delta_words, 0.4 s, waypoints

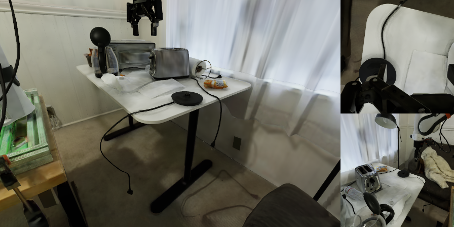R -91 20 611, 1 100 -6, -79 4 62, 84. Camera 283, 1 48 88, 100 -2 0

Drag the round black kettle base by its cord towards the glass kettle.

R right 87 down 115 near 19 tipaway 4 ccw 2
